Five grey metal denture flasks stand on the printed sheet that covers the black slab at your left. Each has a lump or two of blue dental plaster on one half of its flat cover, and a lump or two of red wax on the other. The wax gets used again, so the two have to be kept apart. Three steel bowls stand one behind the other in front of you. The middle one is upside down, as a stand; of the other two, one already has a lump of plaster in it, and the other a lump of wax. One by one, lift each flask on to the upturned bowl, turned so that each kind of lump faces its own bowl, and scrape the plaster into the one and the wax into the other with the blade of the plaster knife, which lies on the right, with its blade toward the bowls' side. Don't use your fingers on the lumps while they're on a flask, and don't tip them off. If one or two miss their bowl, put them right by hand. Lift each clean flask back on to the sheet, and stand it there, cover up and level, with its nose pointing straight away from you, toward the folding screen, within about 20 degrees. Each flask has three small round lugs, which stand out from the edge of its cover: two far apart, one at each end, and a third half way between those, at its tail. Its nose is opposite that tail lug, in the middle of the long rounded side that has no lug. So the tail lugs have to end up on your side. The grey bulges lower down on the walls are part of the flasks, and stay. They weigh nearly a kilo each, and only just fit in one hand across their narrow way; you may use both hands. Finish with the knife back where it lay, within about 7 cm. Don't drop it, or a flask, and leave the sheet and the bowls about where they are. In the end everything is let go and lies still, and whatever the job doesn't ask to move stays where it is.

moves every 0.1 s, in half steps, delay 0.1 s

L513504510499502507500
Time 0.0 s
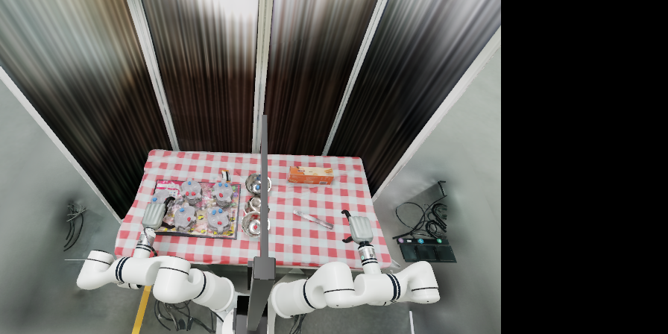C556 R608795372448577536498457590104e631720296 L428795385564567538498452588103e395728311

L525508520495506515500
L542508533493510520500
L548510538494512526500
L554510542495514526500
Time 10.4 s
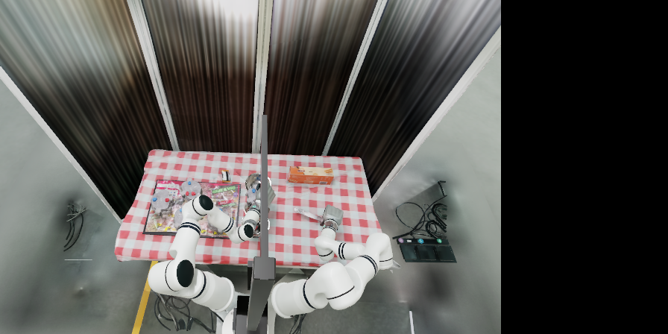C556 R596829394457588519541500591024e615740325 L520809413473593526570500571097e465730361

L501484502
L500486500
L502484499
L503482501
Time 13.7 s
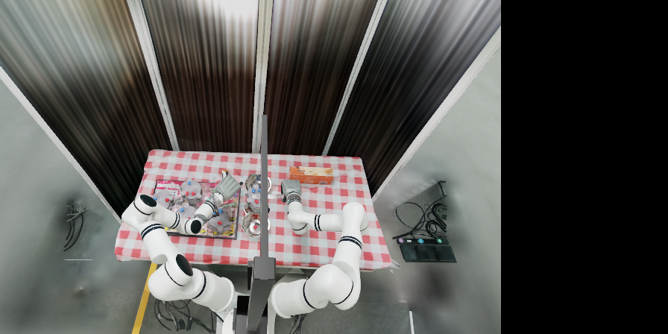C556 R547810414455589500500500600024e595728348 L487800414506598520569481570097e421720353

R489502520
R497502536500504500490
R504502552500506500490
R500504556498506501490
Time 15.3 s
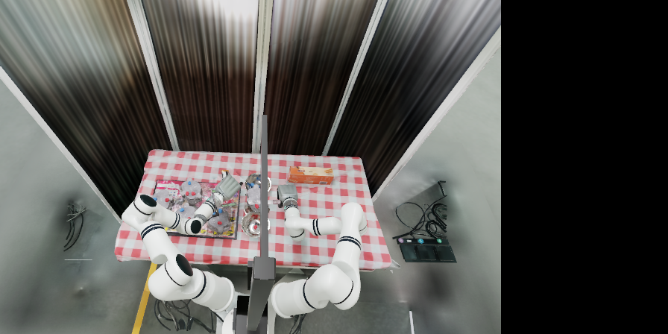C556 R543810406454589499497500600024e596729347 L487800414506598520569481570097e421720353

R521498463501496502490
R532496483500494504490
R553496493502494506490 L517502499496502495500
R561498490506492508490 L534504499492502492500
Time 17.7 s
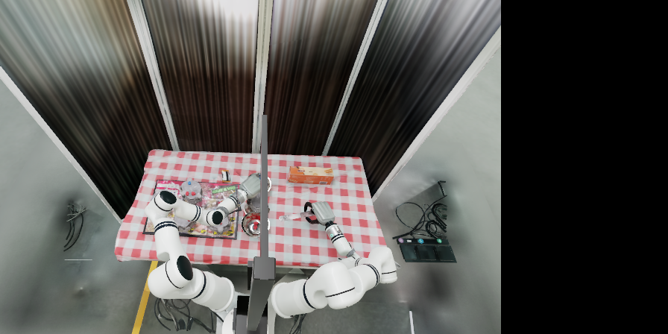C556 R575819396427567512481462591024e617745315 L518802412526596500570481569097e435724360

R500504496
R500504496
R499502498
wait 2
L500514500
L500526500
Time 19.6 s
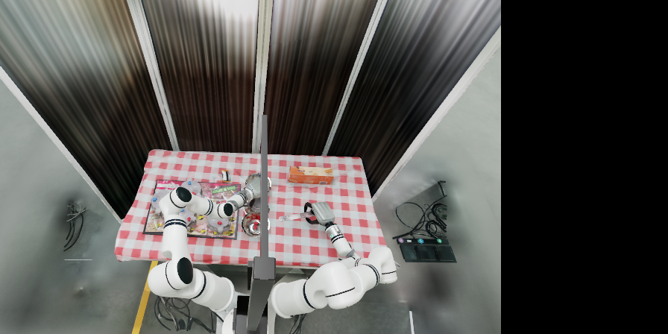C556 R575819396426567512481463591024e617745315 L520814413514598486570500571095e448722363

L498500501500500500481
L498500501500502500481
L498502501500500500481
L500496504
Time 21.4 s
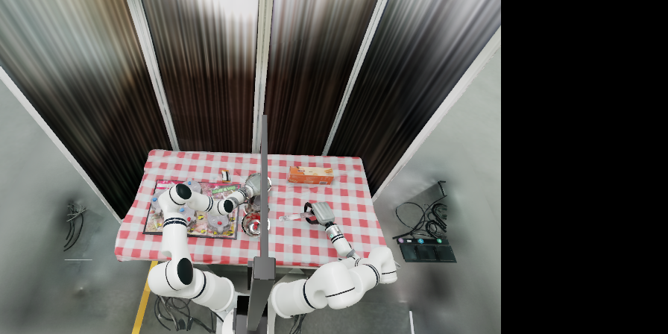C556 R575819396426567512481463591024e617745315 L520809414514598486570500571092e448717363

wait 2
L486500504500490500490
L473500509500480500490
L458500513501470502490
L452500514501464502490
L450500514501464502490
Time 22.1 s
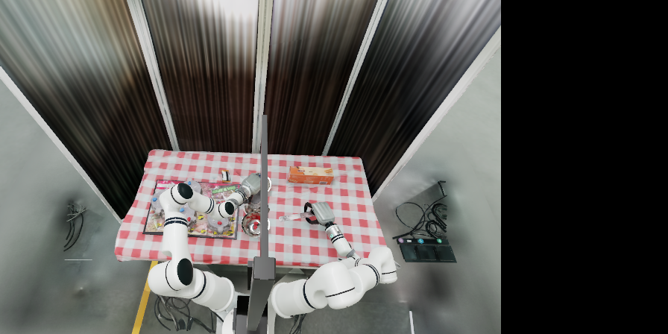C556 R575819396426567512481463591024e617745315 L516809416516598488560500580092e449716364

L450502514501464502490
L451502512498464501490
L453502511498464501490
L455500512500464500490
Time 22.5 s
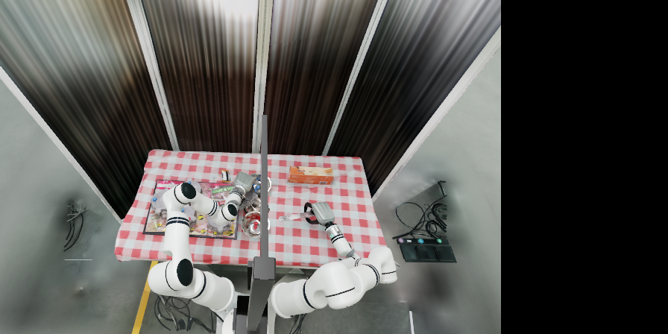C556 R575819396426567512481463591024e617745315 L504808419518598493534500594092e452716364

L453500513501464502490
L452500514501464502490
L452500514500464500490
L452500514500464500490
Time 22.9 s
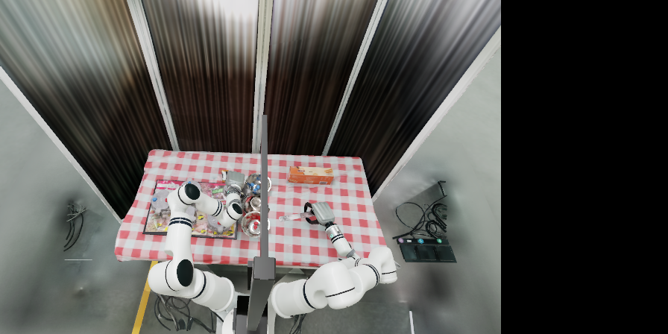C556 R575819396426567512481463591024e617745315 L495808422520598498508500600092e455717364

L452500515501464502490
L452502515501464502490
L452506514498464501490
L455524512498468501490
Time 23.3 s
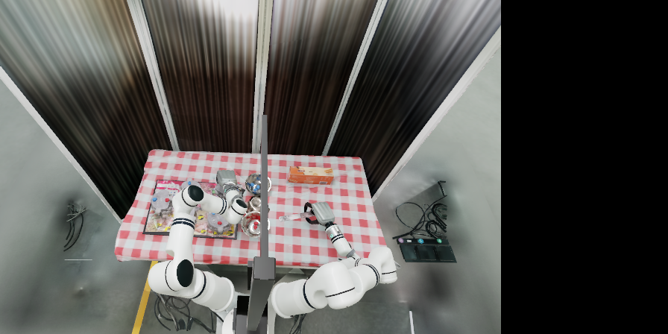C556 R575819396426567512481463591024e617745315 L485808425519598504481500598092e458720363

L462536512501472502490
L477530503499484503490
L489528500498494501490
L496530502
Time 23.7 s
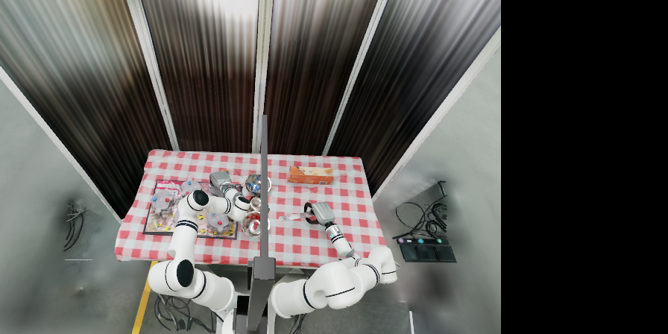C556 R575819396426567512481463591024e617745315 L479813427518598506465501594092e462725362

L498532501
L496528500501500502490
L496516502
L496514502
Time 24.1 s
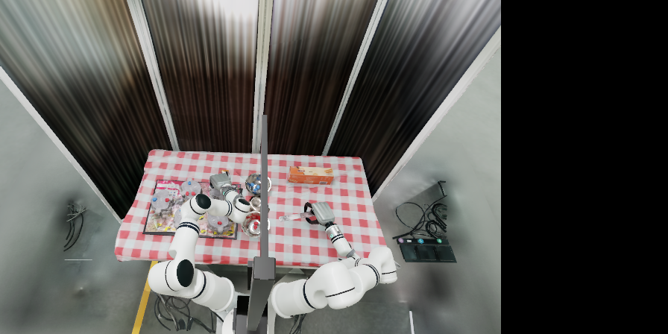C556 R575819396426567512481463591024e617745315 L478818427519598507464500593092e463730361

L496516502
L496518502
L498512501
L498510501
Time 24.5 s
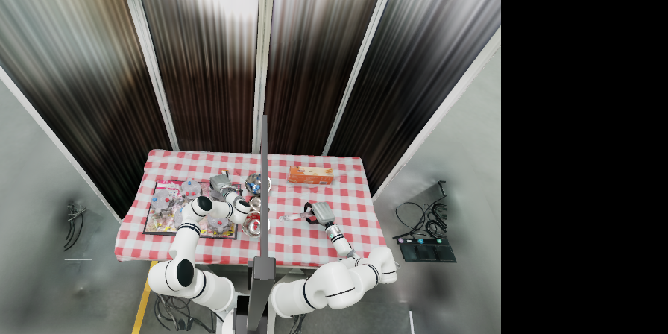C556 R575819396426567512481463591024e617745315 L478821427519598507463500593092e464732360

L496512502
L498510501
L498506501
L498502501501502502516
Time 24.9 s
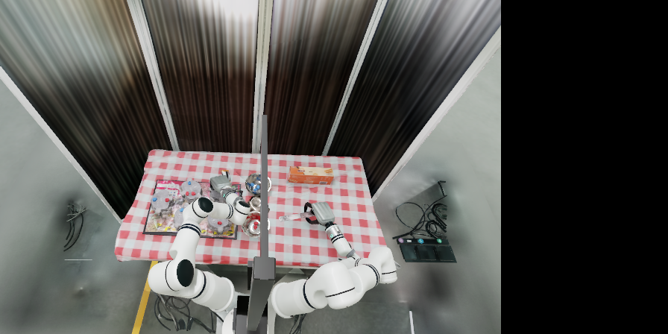C556 R575819396426567512481463591024e617745315 L478822427518598507464500593092e465733360

L498502501498502501516
L498502501498502501511
L500508496
L500508496
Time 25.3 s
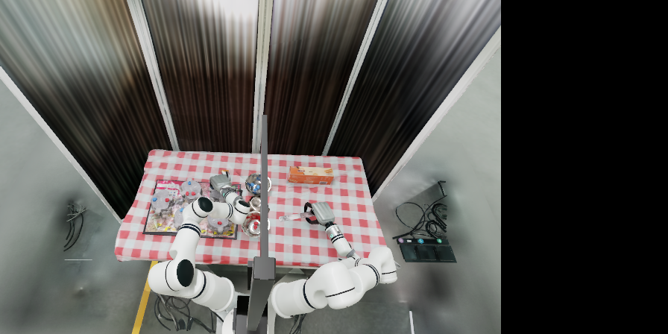C556 R575819396426567512481463591024e617745315 L478822428518598508464499593097e465733360

L500506496
L500506496
L501504497
hold
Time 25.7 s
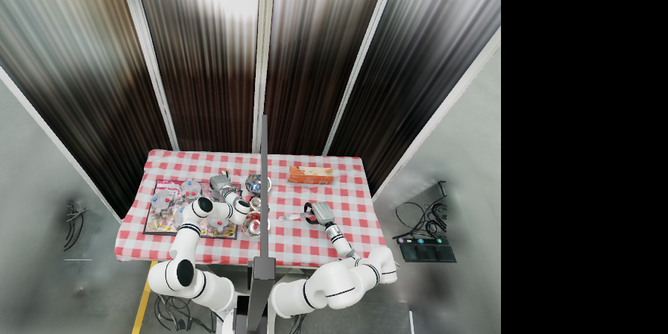C556 R575819396426567512481463591024e617745315 L478822428518598507464500593097e465733360

hold
hold
L500486500
L500472500
L497448503
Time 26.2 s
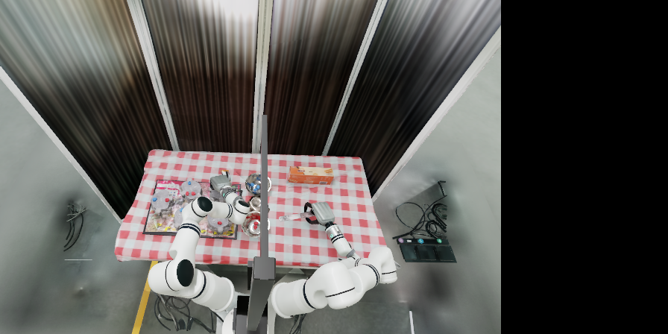C556 R575819396426567512481463591024e617745315 L478821427518598506465501594097e464732360

L500436504
L497438497503510503500
L496448486502522506500
L491468478503530507500
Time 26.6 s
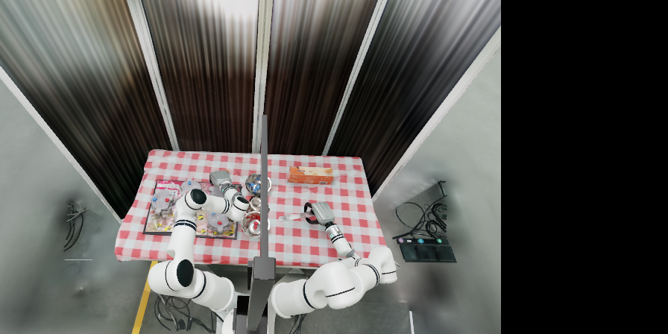C556 R575819396426567512481463591024e617745315 L478810426517598505470500595097e459724363

L488480477504534509500
L487494473505536511500
L490496476506536508500
L491498473504536509500
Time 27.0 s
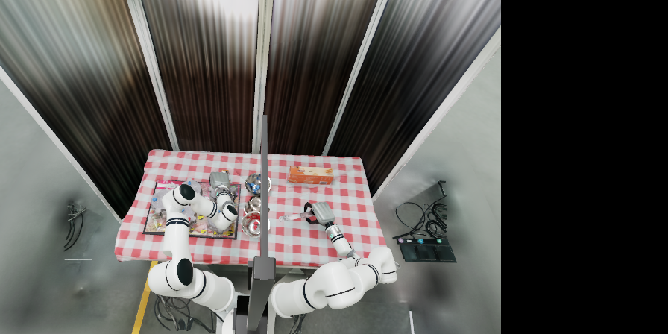C556 R575819396426567512481463591024e617745315 L477807421513599504491497600097e451718364

L491498473504538509500
L491498473505538507500
L489500472505536507500
L490500472508536508500
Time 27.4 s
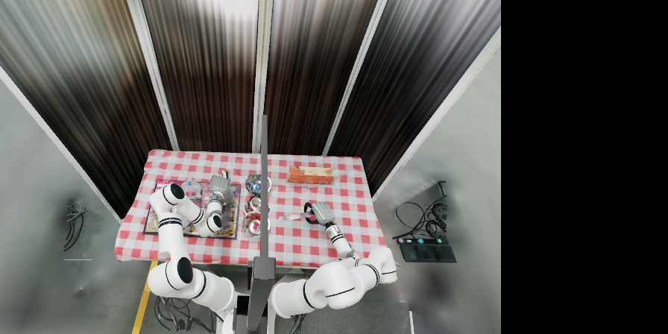C556 R575819396426567512481463591024e617745315 L476807415508600505522494597097e441716362

L492500471508536508500
L492500471507536506500
L490498472507538506500
L490500470507538506500
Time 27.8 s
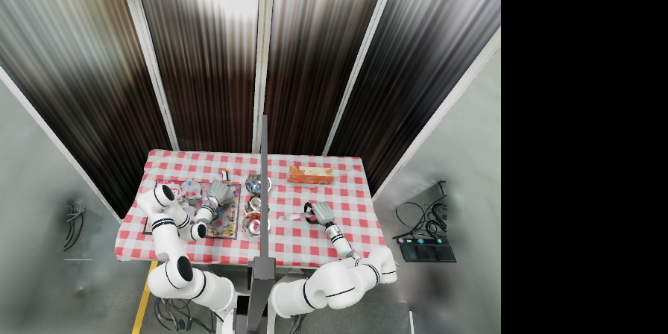C556 R575819396426567512481463591024e617745315 L475807409505600508547490588097e434715360

L490500472509536505500
L490500472509536505500
L490502472509536505500
L489504472510538504500
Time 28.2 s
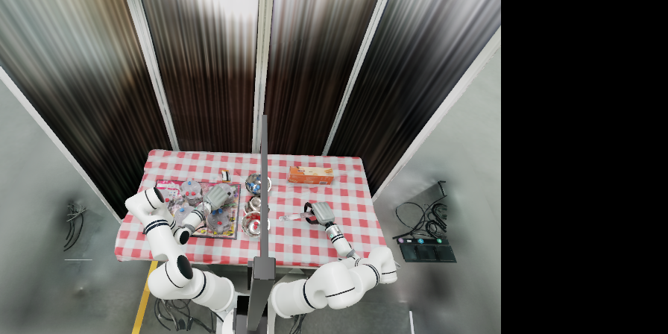C556 R575819396426567512481463591024e617745315 L474807403505599513569487571097e427714357

L490504472510538502500
L490504472510538502500
L491504473512536502500
L491506473509534501500
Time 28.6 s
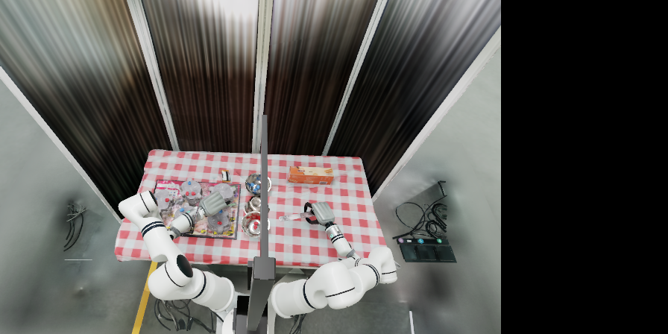C556 R575819396426567512481463591024e617745315 L472808397508598517586484549097e423715355

L495508476506530500500
L495506483507524501500
L498506484506518500500
L498504486506516498500
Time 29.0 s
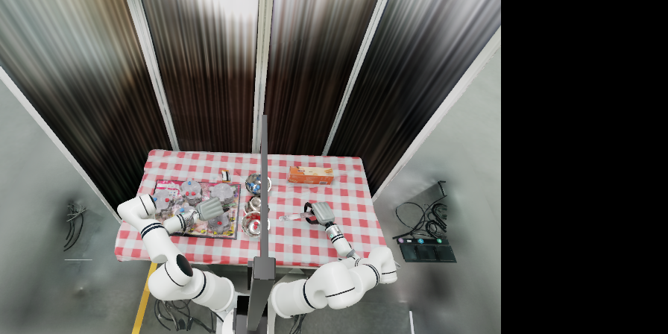C556 R575819396426567512481463591024e617745315 L471809393510597520593483532097e421718354

L498506486504516498500
L498506486504518498500
L499506487504516498500
L500502494502508499500
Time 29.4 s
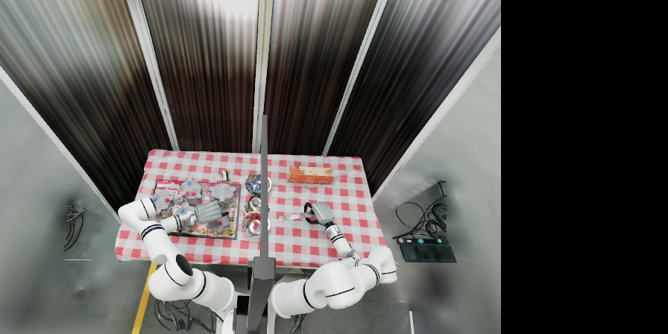C556 R575819396426567512481463591024e617745315 L470811390514597522596481519097e421721353

hold
hold
hold
L502510499
L502524499
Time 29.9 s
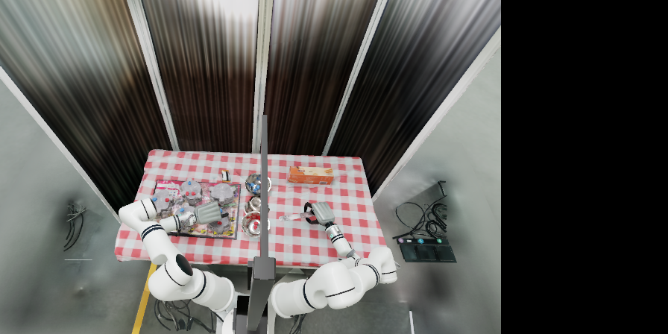C556 R575819396426567512481463591024e617745315 L470811389515596522597481517097e421723353

L501534497
L502534499
L509526501
L516520502499498503500
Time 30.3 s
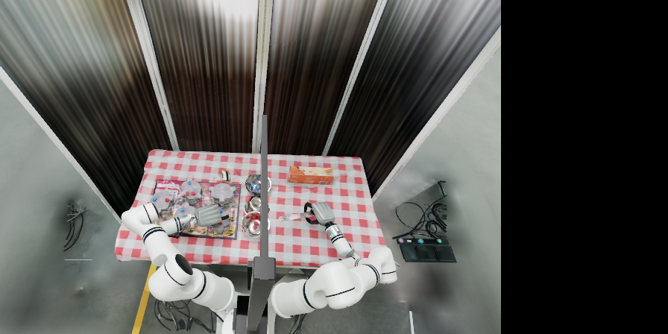C556 R575819396426567512481463591024e617745315 L471817389515596522597481517097e422728352

L515516505497498514500
L512516504497500523500
L503514503495500524500
L496514502494500522500
